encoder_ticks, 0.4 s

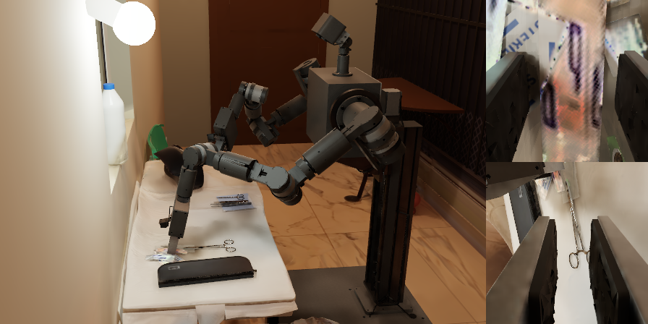R joints 152 -102 36 89 39 -78 -83, 440 46 215, 39 67 -64, -16 -63 -76, 11. L joints -142 -85 143 -60 -33 83 -37, 587 298 23, 23 -1 -97, -6 -100 0, 34. Camera 526 1775 833, -10 -93 -34, -99 10 0
3783,885,2458,3061,2489,1157,1103,11,428,1083,3672,1370,1667,2994,1630,34

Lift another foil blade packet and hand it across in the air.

3783,885,2458,3061,2489,1157,1103,10,434,1086,3675,1362,1675,2988,1623,33
